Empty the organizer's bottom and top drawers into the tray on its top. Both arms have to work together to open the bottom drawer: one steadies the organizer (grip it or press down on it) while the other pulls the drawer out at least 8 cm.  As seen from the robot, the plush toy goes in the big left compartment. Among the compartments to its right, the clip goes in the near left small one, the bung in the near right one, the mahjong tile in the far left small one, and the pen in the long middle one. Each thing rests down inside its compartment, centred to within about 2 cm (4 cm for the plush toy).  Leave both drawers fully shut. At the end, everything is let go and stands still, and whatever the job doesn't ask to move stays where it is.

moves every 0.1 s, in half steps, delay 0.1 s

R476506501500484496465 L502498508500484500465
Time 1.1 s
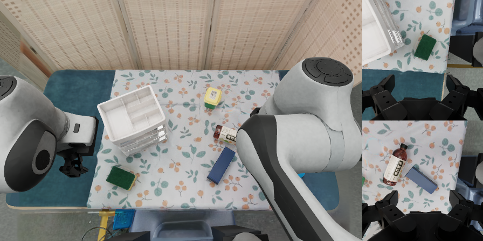C564 R552642299501600500507500400085e559557181 L428643290499600497505497400085e435557173

R452512502500468494465 L501494516500468500465
R430518503500454492468 L501492524500454500468
R418524504500446490483 L503494530500446500483
R416532504499444488500 L504496536498442500500
R420536506499444488500 L504500538498442498500
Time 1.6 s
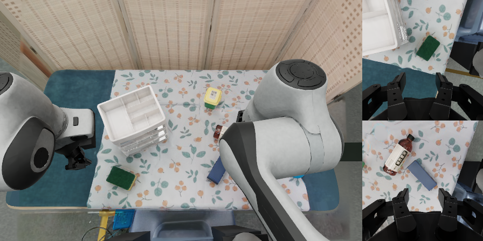C564 R543642299504600502527501404050e561556182 L428640292498600499525499403050e437557174

R424540507499444486500 L504502542496442498500
R426540509499444486500 L504502542496442498500
R428538509499444484500 L504502542496442498500
R427536511499442484500 L506502544498442498500
R425532511499442484500 L506502542498442496500
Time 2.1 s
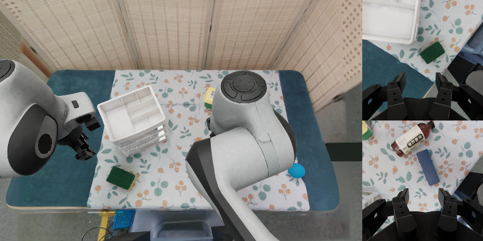C564 R527647299509599505558499419050e562554187 L428639297498600499557500418050e440555179

R423530513497442486500 L506504542498442496500
R421528515497444486500 L504504540498442496500
R421528517499444486500 L504504540498442496500
R419528518499444484500 L506506540498442496500
R419530518499442484500 L506506540496442496500
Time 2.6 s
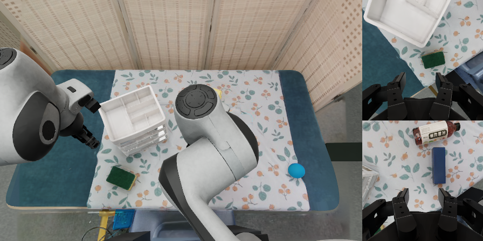C564 R513651299513599510582495443050e561552194 L429638302499600500582500443050e443553184

R417530516499442484500 L506508540496442496500
R417530516497442486500 L506510540498442496500
R421534517497444486500 L506512538498442496500
R423538517499444486500 L506512538498442496500
R427544515499444486500 L504512536498442496500
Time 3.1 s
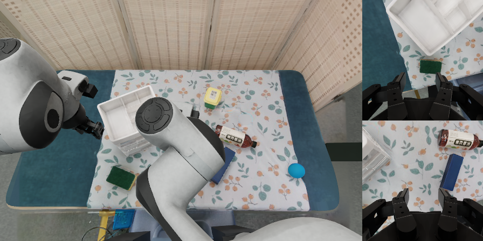C564 R500654300516598515595489472050e558550202 L429637307500600500596500471050e444552189

R429548511499444486500 L504512536498442496500
R430560507503448488500 L506516540498444496500
R430572507506452490500 L506520544498448496500
R436570505506460492500 L508522544498456496500
R444582500508462492500 L508526544498460496500
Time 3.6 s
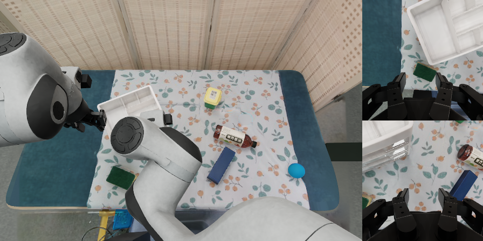C564 R486662301516596524598483506050e552549212 L429638312499600501600501508050e446551194

R452590496510466492500 L508530544498462496500
R454598494512466495500 L508532544498462496500
R468582491506478496500 L506526536498472494500
R472586489506478498500 L506528536498472494500
R472588493508476498500 L504532536498468494500
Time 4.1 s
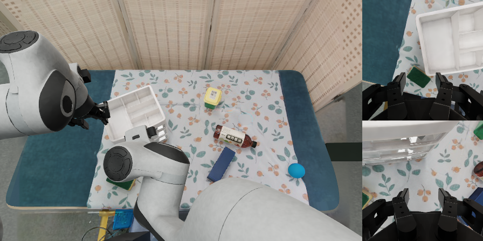C564 R477676300513593533594478525050e545550223 L429642317499600501596501528050e445550200

R468596493512472499500 L506536538498464496500
R476584489506480500500 L507532532498472496500
R472590497508480506500 L507526524498482496500
R470588509512478511500 L505518518498490496500
R473570515512484511500 L503510514498492496500
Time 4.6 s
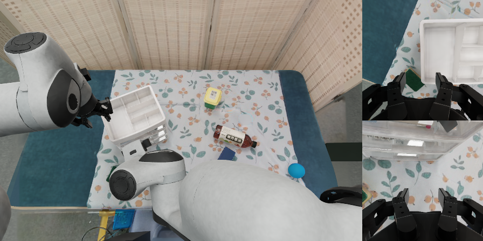C564 R472689300507590543589475538050e540552233 L429645321500600501591500542050e444549205

R475566521513490521500 L503508514498494496500
R473558529517492533500 L503508512498494496500
R471552533520494539500 L505508512
R475550529516496539500 L506508508
R475546525512496535500 L504506506
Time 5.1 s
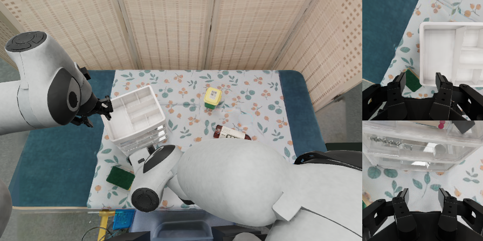C564 R469697304490583555589483542050e536556243 L429646322501600501590499544050e443549206

R477536517507498522500
R481530517505498518500
R483524519507498514500
R485524519509498516500 L500496496
R485526517507498516500 L500498496
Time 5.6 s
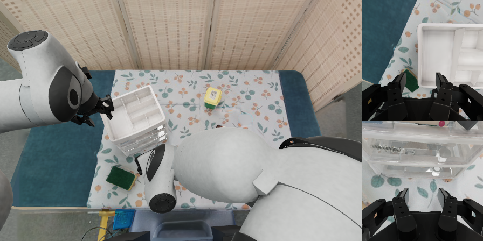C564 R467702307477576560590493543050e534559249 L430647323502600500589498545050e443549208

R485528515507498516500 L500498496
R487528513505498516500 L500498496
R489524512503498512500 L500498496
R490520508502500508500 L500498496
R492514504 L500498496
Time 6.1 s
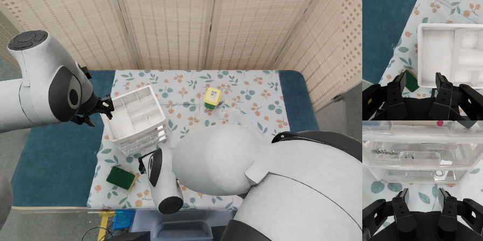C564 R466704309471571564590498543050e533561251 L430647323502600500589498545050e443549208

R490512504 L500498496
R492510502 L500498496
R494512502 L500498496
R496512502 L498498496
R498512502 L498498496
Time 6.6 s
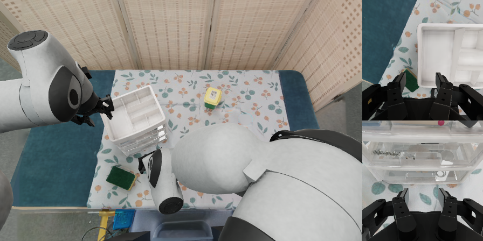C564 R465704309470570564590499543050e533561252 L430647323502600500589498545050e443549208

R498508502 L498498496
R498504502 L498498496
L498500494
R500496500 L500502494
R500496498 L500502494
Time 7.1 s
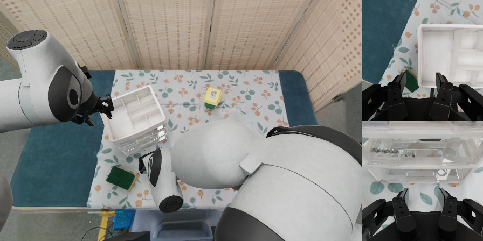C564 R464706310469571564590500543050e532563254 L430646323501600501589498545050e443549208

R502496498 L500502496
R502496498
R502496498
R502496498
R502496498
R502496498
R502496498
R502496498
R502496498
R502496498
R502496498
R502496498
R496510508500500500494 L500526500500502500480
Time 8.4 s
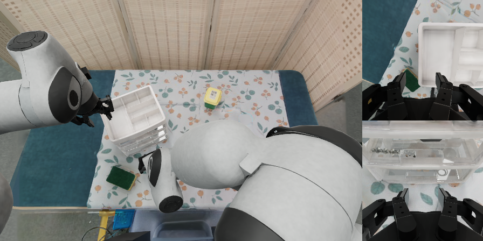C564 R464706310469571564590500543050e532563254 L430647323501600501589499545050e443549207

R489524518500500500494 L500548498500502500480
R487528519500500500495 L500554500500502500482
R485538523 L500560504
R483546523 L502558510
R481550525 L503556514
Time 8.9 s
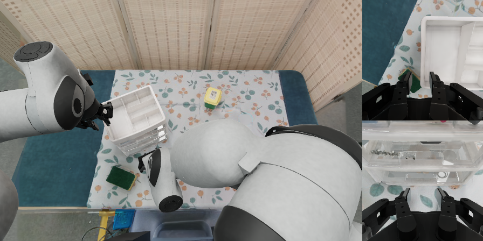C564 R464706311469569565590500544044e532563255 L429652320501600500589499545030e443549207

R485548521 L503546518
R487544519 L503542518
R491540518 L503538520
R491536518 L503536520
R493534518 L503538518
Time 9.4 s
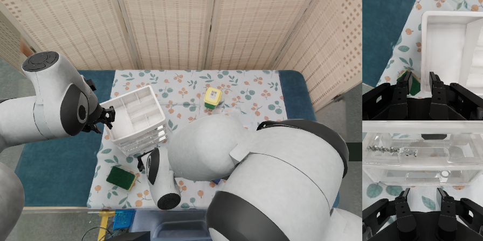C564 R462710313469570565590500544044e530566259 L429657320501600501589499545030e442549209

R493534518 L503538518
R493532518 L503532518
R495530516 L503526518
R495528514 L501520518
R495526514 L501518518
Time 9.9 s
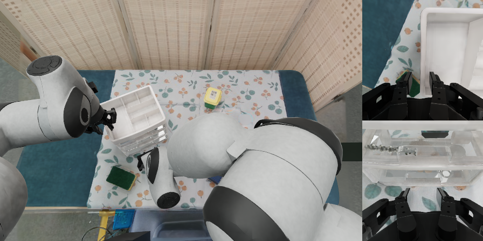C564 R462711313469570565590500544044e529567260 L429660320501600501589498545030e442549211

R495526512 L501516516500502502470
R495524512 L499512512500502502470
R498524510 L498506510498500502473
R498520508 L496498508500500502488
R498512504 L498498506500498502493
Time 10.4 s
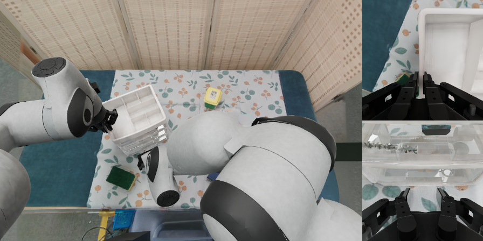C564 R461714315469570564590500543044e529569262 L430663322501600501590498544008e441549213

L498498506500498502493
L498498506500498502493
L498498506
L498498506
L498498504
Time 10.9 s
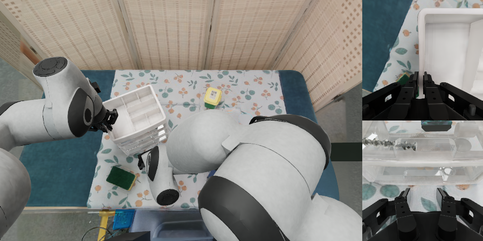C564 R461715315469571564590500543044e528570263 L430663322501600501590499544008e441549213

L498498504
L498500502
L498504502
L498504502
L498504500
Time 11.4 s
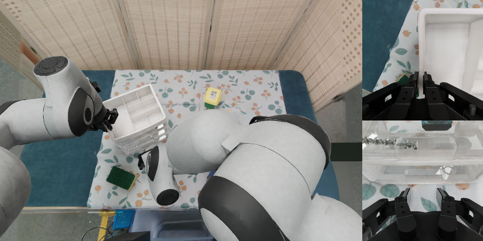C564 R461715315469571564590500543044e528570263 L430663322501600501590499544008e440549214

L498504500
L498504500
L498504500
L498504500
L498504500
L498504500
R498494500 L500504500
R498492500 L500504500
R495492512 L500504500
R493492520 L500504500
R493492524 L500504500
R493496522 L500504500
R495498518 L500504500
R495498512 L500504500
R493498512496496498500 L500504500
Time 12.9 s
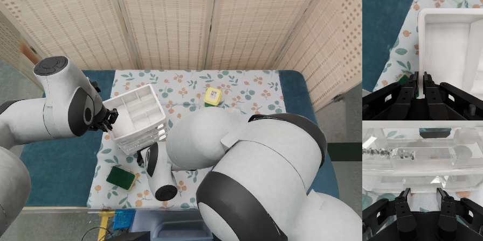C564 R460715320469569565591501542044e528571264 L430663322501600501590499544008e440549214

R493496512498496498500 L500504500
R491496512498496498500 L500504500
R496496506498496496500 L500504500
R496496504 L500504500
R496496504 L500504500
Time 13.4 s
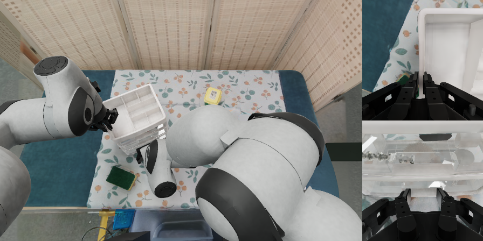C564 R459715321469570565591501542044e528572265 L430663323501600501590499544008e440549214

R496496504 L500504500
R498496504 L500504500
R498496504 L500504500
R498496502 L500504500
R498496502 L502504498
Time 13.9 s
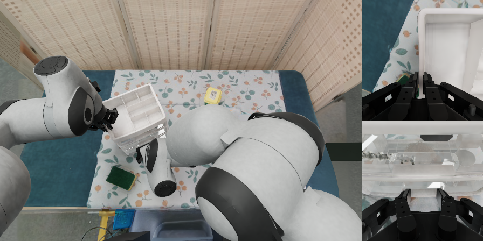C564 R459715322469570564590500543044e528572266 L430663323500600501590499544008e440549214

L502504498
L502504498
L502504498
L502504498
L502504496
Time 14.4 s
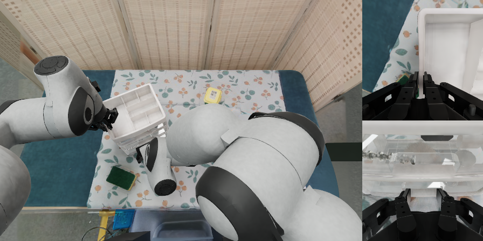C564 R459715322469571564590500544044e528572266 L429663323500600501589499545008e440549214

L502504496
L502504496
L502504496
L502504496
R498496500500500502520 L502504496
R498496500500500502520 L502504496
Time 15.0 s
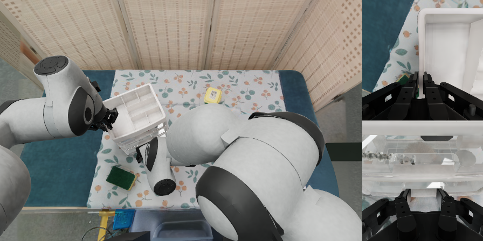C564 R459715322469571564590500544045e528572266 L429663323500600501589499545008e440549214

R498496500500500502518 L502504496
R500496498500500500507 L502504496
R500494498500500500505 L502504496
R500494498500500500505 L502504496
R500494498500500500505 L502504496
R500494498500500500505 L502504496
R500494498500500500505 L502504496
R500494498500500500505 L502504496
R500494498500500500505 L502504496
R505494488500500500505 L502504496
R511494478500500500505 L502504496
R520494461502500502505 L502504496
R527494443502500500505 L502504496
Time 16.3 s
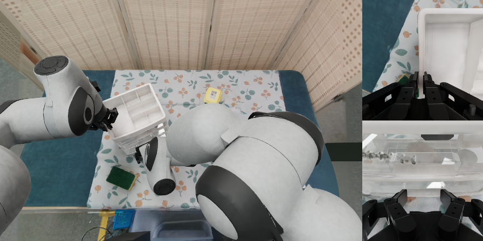C564 R459715322469571563590500543059e528572266 L429663323500600501589499545008e440549214

R535494429502500502505 L502504496
R538494422502500502505 L502504496
R540494420502500502505 L502504496
R542494422502500502505 L502504496
R543494424504498502505 L502504496
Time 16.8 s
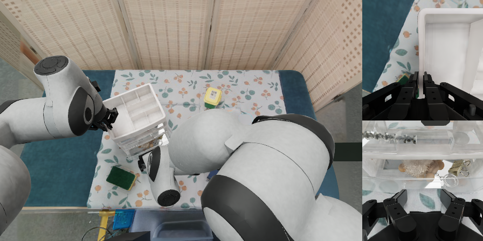C564 R463715312470572563590500543059e530569263 L429663323500600501589499545008e440549214

R543494428504498502505 L502504496
R534494445504498502505 L502504496
R532494451504498504505 L502504496
R530494457504498504505 L502504496
R528494461504498504505 L502504496
